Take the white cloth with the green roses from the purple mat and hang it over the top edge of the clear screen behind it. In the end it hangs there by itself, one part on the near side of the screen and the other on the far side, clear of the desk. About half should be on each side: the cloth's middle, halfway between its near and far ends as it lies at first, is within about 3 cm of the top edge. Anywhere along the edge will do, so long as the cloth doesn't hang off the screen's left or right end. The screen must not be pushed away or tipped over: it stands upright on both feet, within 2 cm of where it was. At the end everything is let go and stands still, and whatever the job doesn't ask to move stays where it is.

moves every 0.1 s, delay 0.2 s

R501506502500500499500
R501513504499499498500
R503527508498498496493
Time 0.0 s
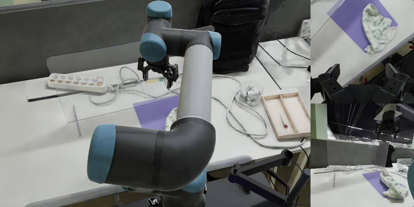C546 R501693461498600499591501458085

R504541511497497494493
R505558515496496491487
R506571518496495489487
R507581521495494487486
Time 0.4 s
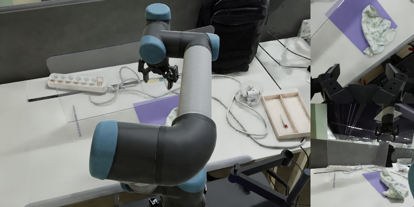C546 R502698463501600499591499459082

R508587522495493486487
R508591523495493486485
R508593523495493485486
R508593523494493485486
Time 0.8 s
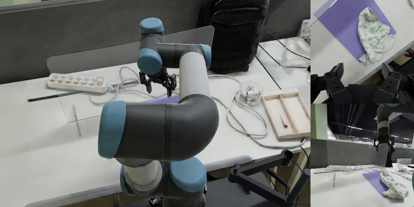C546 R503715468511599496592488463069

R508593523494493485486
R508585520495494487489
R507578518495494488489
R506564513496495490492
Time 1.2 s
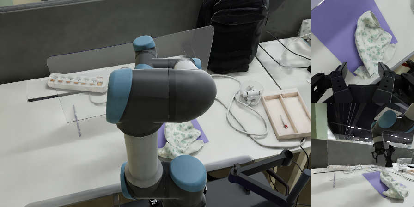C546 R506739476525597493592474470053

R504551510496496492494
R503535505497497494500
R502523501498499497500
R501513499
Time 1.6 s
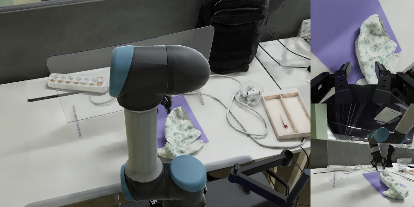C546 R507754480533594491590466474045

R500508498
R500505497
R500504496
R500503496
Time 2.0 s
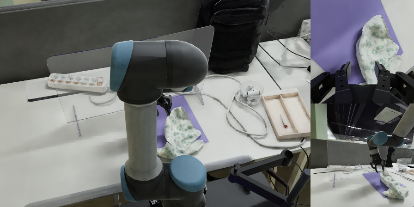C546 R507756481534594491590465475045

R500502497
R500501498
hold
hold
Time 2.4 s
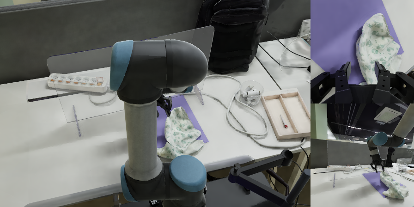C546 R507757480534594490590465475045

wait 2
R501502502499499497500
R502506504499499494500
R505513507497499488500
R507519510496499483500
R509524512495500479500
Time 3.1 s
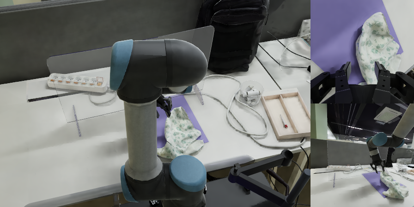C546 R508758480536593489589462475045

R510527514494500477500
R511529511495500480500
R511529509496499484500
R511528505498499490500
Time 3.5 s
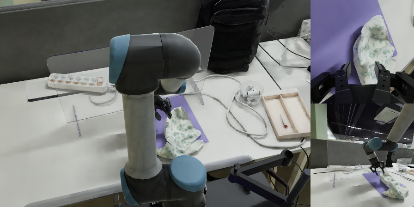C546 R510763482550585486582448478045

R511526503499499494500
R509522501500500497500
R508519500
R507516499
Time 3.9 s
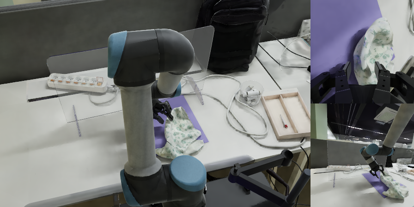C546 R512770483559579484577439480045

R506514499
R505510499
R503507500
R502504500500500500460
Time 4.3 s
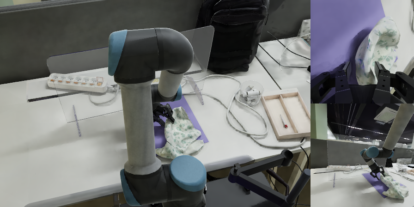C546 R514774483560579484576438479045

R502502500500500500460
R501501500500500500460
hold
R501501500500500500468
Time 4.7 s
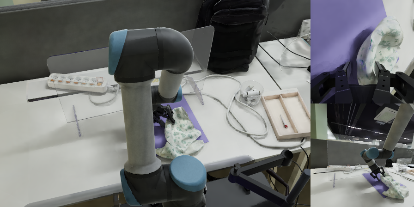C546 R514775483560579484576438479039

R501501500500500500471
R501501500500500500471
R500500500500500500471
hold
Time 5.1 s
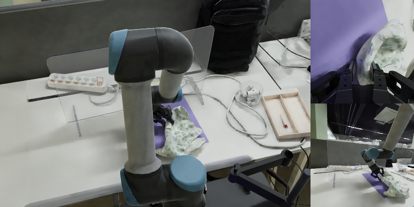C546 R514775483560579484576438479029

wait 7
R500492499
R500483499
R499467500
R499454500
R496438502500497501490
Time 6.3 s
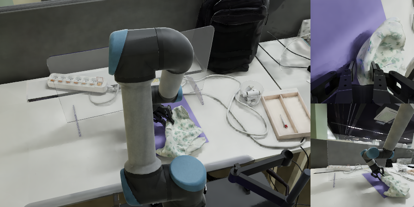C546 R515773482560579484576438480029

R493427503500495501490
R489417503500492502490
R487411503501490503490
R485407503501488503490
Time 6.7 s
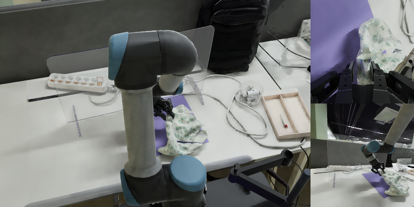C546 R514759482560579485577438482029

R484405503501488503490
R483404503501487503490
R483403503501487503490
R483403503501487503490
